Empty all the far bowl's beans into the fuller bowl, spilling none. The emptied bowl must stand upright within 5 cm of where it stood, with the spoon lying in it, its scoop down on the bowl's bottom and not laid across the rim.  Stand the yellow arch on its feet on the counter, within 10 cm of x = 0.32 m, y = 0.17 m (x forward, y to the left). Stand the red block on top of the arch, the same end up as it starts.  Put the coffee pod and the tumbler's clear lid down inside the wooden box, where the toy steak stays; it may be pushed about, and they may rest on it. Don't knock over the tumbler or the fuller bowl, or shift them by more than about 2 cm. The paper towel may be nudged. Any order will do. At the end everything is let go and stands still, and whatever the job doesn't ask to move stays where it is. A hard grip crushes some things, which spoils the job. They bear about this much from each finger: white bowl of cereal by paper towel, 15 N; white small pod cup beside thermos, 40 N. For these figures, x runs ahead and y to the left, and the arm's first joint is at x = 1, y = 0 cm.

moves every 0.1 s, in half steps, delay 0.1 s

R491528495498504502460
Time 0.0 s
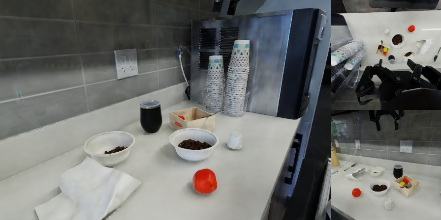C518 R542485403483597514434499424084e622427294

R481556490494508503460
R477562489493510505460
R469574486493512507460
R463578486493514509460
R460584481491516511466
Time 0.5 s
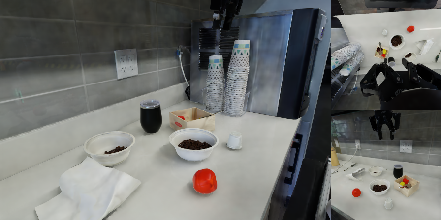C518 R540495401483598511432496427050e621427295

R467564486493514509475
R466566484493514509483
R464570484493514509492
R458580481493516511500
R465564486493512509500
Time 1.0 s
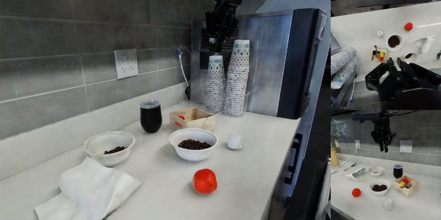C518 R535509398479598508427490433020e619425297

R463566486493514507500
R461568485493514509500
R455580485491516509500
R465564488493514507500
R459566489491514507500
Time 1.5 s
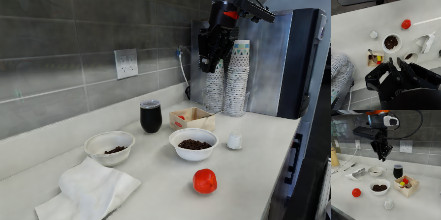C518 R530522395476597505423484438020e615423302

R453566490491516509500
R445574490491516509500
R455560493493514507500
R444556497491514507500
R431550502491516507500
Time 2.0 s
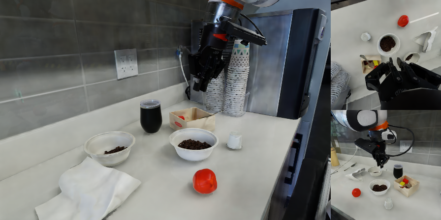C518 R523535393473596501419478445020e609420310

R417550504489516507500
R432538510491514505500
R428540514491514505500
R421544517489516505500
R412548516489516507500
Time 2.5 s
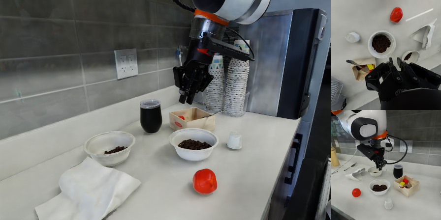C518 R512543391470595498417473452020e599419319

R428540516492512503500
R427544518494512503500
R423546519491512505500
R413550518491514505500
R429540518494508503500
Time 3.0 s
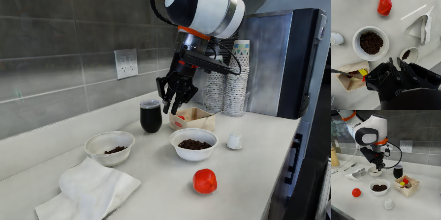C518 R500551391467594494413467462020e585419328

R427544520496508504500
R425544519495508505500
R426542515495508505500
R430540514496508504500
R444532514498506504500
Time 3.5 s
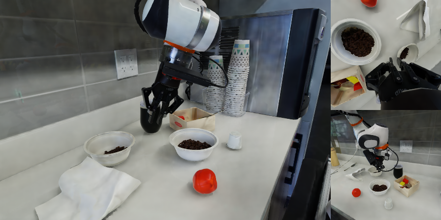C518 R488558392465593491412464470020e572422333

R450526514498504504500
R456520513
R460516511500504504500
R465512508
R467510508500502504500
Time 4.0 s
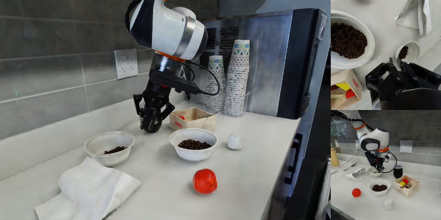C518 R482563392464593489411463473020e564426337

R469510506500502504500
R469510506
R471510507500502504500
R477508505
R481504506
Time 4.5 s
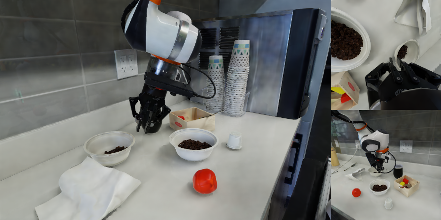C518 R478565393464592488411462475020e561427338

R485500506
R487498507
R487498505
R487498505
R489500505
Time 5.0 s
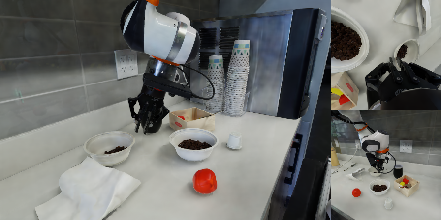C518 R477565393463592488411461476020e560428338

R494500503
R496502504
hold
hold
hold
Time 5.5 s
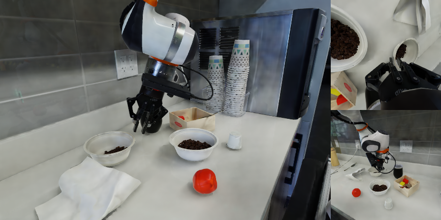C518 R476565393462592489411461475020e559428339

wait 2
R489516495
R477536489
R469552488
R467560490
R472554497
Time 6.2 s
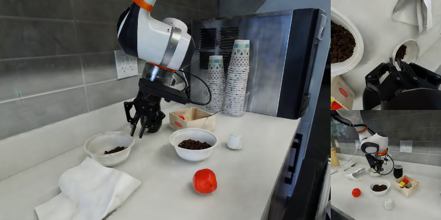C518 R473569392462592489412460475020e556430339

R478546501
R481538504
R485530504
R487522505
R489518505500500502493
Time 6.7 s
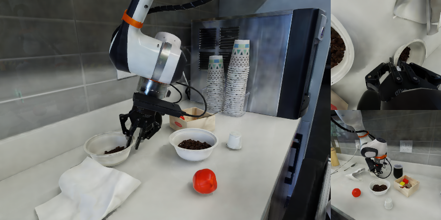C518 R470578390463592489411461475020e550435342

R489516505500500502493
R492516503500500502495
R492518503
R495512505
R497508506
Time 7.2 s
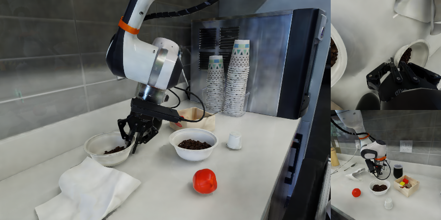C518 R468581390462592489411461475012e547437343

R499502508
R499500508
R501498506
R501498506
R502498504
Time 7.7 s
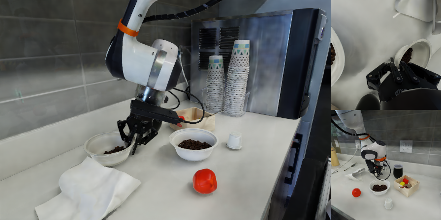C518 R468582390462592489412461475012e546438344

hold
hold
hold
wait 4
R500500500500500498494
R500500500500500498494
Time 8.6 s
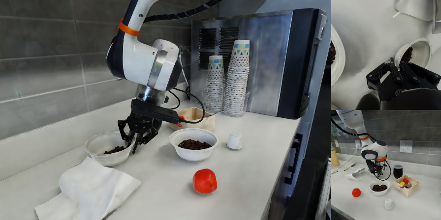C518 R468582391462592489412460475012e547438344

R500500500500500498495
hold
hold
hold
hold
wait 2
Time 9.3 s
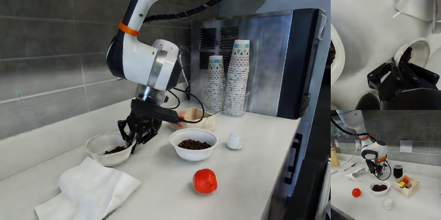C518 R468581391462592489412460475006e547438344

hold
R502472500
R502442500
R512412499498502498500
R523388493498500498500
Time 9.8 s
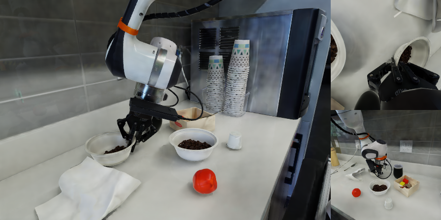C518 R468579392464593490411463475006e548436343

R555394490499500490500
R582408485500500484500
R601426484500500480500
R607440482503502478500
R609446482503502476500
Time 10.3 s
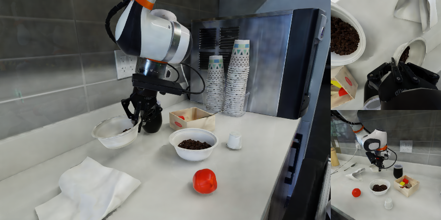C518 R476564395473596494408472474006e558428337

R607448482503500476500
R577460481500500484500
R577458483500500484500
R582458485500500482500
R592454489503500478500
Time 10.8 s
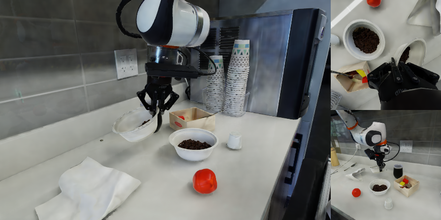C518 R492558396488599498404487473006e570423334

R570462486502500486500
R572460486502500484500
R582460485502500482500
R596456491503500476500
R603456494505500474500
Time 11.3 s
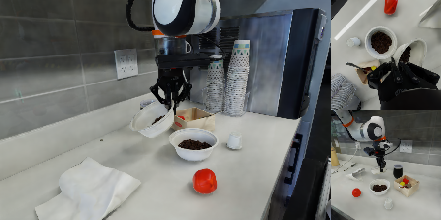C518 R505552397502600501404502473006e579421331

R609458497505500474500
R609462495505500474500
R580472491502500482500
R580476491502500482500
R586476492505500478500
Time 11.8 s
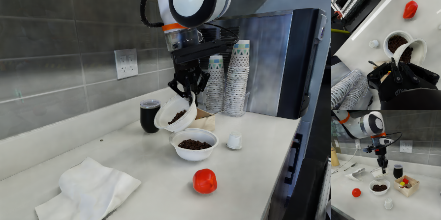C518 R522547398518598506405519474006e587419329

R599476493505500472500
R576480491504500480500
R576478491504500480500
R576478491504498480500
R578478491505498478500
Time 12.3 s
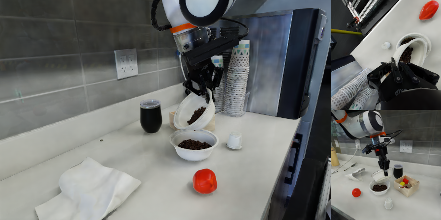C518 R536545399533594509409534476006e591419327

R572480490504498480500
R556482488502498486500
R548484489501500488500
R542484489501500490500
R539484491501500490500
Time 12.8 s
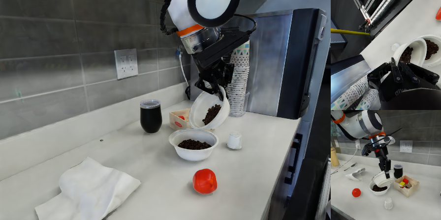C518 R546543400543589512414545477006e594419326

R535486490501498492500
R533486490501498492500
R532488488499498494500
R532488488499498494500
R530488487
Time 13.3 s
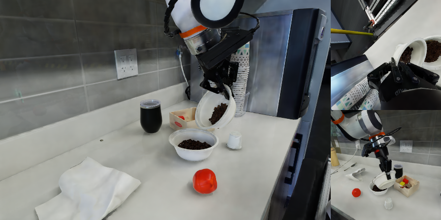C518 R550542400548587514416549477007e594419325

R523488489
R518488488
R516490488
R514490487
R514490487
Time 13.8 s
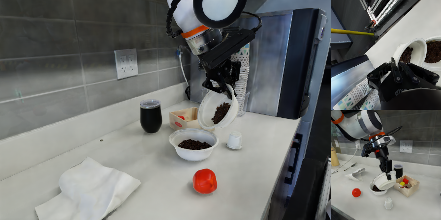C518 R552542400549586514417550478007e595419325

R511492489
R507494493
R505496495
hold
hold
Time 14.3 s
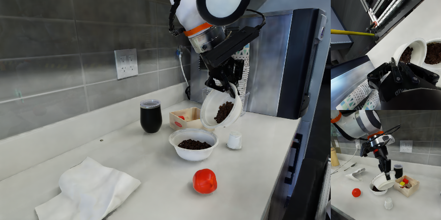C518 R553541399549586514417551478007e597418323

hold
hold
hold
hold
hold
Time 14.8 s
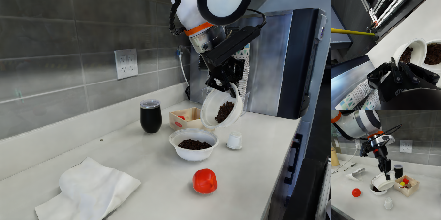C518 R554540399549586514417551476007e597418323

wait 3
R486502498504502484500
R475502493507502471500
R461500493512502463500
R450500496515502459500
R452500500514502463500
R457498505514504467500
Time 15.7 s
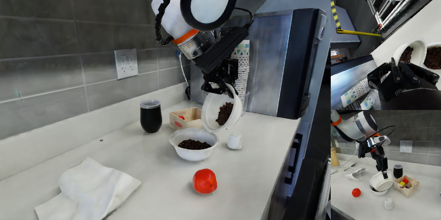C518 R551540396562577516426564477007e588419326

R463496508515504472500
R465492508515504474500
R465490506515502474500
R463488504515502474500
R463488504515500474500
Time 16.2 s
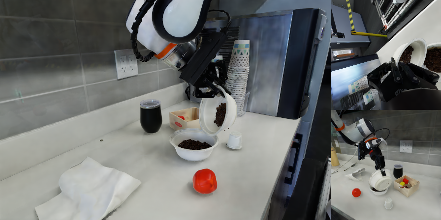C518 R546539395574565519438576480007e575421330

R463490504515500474500
R459488505517500474500
R457488505517500472500
R451486502520500468500
R447486502520500466500
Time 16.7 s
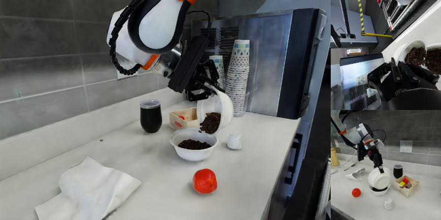C518 R541537393583552521451585483007e564425332

R449488504518498468500
R457492507517498476500
R463494508516498480500
R469492508516500484500
R469490506514498484500
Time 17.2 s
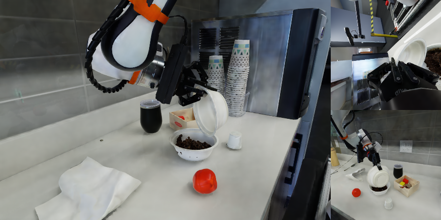C518 R535535392590537523465593487007e552431334

R469490504514498484500
R467490504514498484500
R467492504514496484500
R473494505514496487500
R477496507513496493500
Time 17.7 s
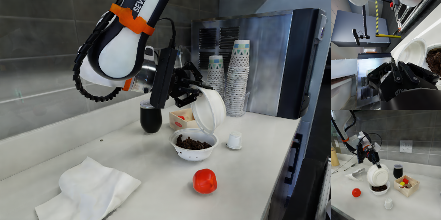C518 R532534391593528523474596489007e546435335

R483496508513498495500
R487494509512498497500
R489494507512498497500
R489496507510498499500
R491498505508498499500
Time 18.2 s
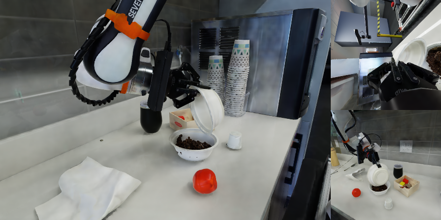C518 R531533391594526524476597491007e544437335

R494500503506498499500
R496500502
hold
hold
hold
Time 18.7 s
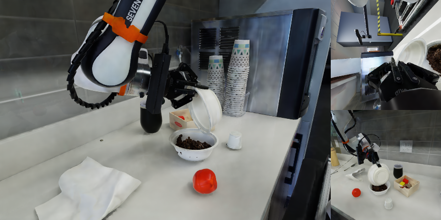C518 R529533392593524526477597494007e543438335

hold
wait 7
R488498501494500515500
R473496503490500531500
R461498504485500547500
R456496499481502556500
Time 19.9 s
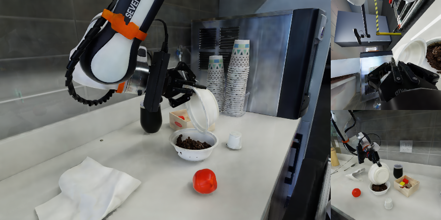C518 R527533393592529527471596494007e544436334

R456500497479502560500
R458506495477502562500
R461518493477502562500
R463528492477500560500
R461534489479500558500
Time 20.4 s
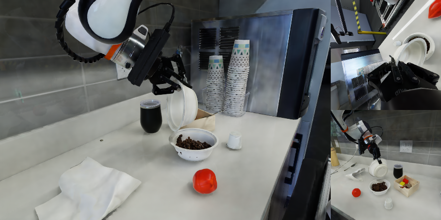C518 R516533394576561523441579485007e555429333

R459538487479500558500
R455542487479500558500
R453544486479500558500
R451544486479500558500
R449546486479500558500
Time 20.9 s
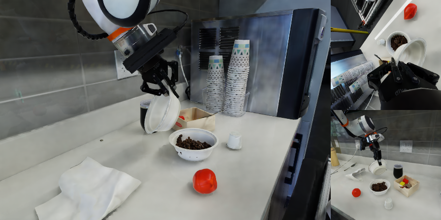C518 R506540395551585515418553478007e563425333

R447546486481500558500
R445544486481500558500
R441544485481500558500
R439542487481500556500
R439542489483502556500
